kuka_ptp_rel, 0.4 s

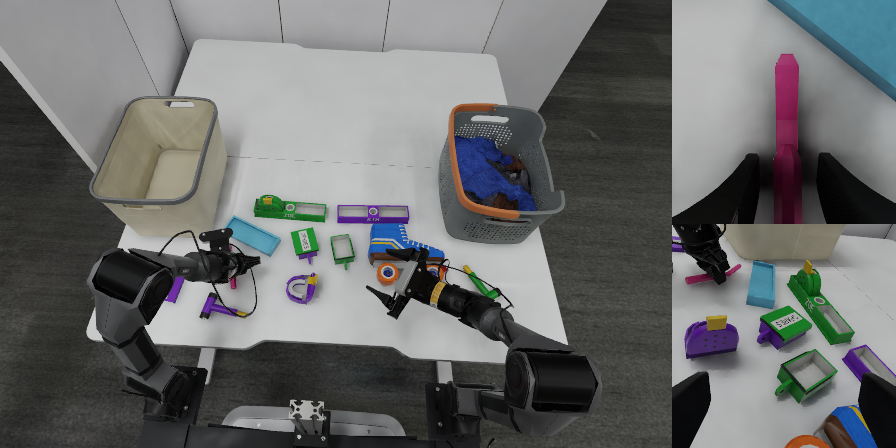R joints 1 81 -19 -74 -52 19, 259 -133 166, 49 78 -39, 87 -43 23, 90. L joints -19 104 -35 74 15 -107, 316 251 16, 41 11 -90, 26 -97 0, 33. Camera -98 -29 973, 51 1 -86, 5 -100 2

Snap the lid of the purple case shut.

R: PTP_REL {A1 11.51, A2 16.96, A3 -11.63, A4 -5.92, A5 2.73, A6 6.26}
R: GRIP(13.5)
L: PTP_REL {A1 -1.48, A2 -9.23, A3 -1.23, A4 -28.52, A5 6.16, A6 28.68}
L: GRIP(33.2)
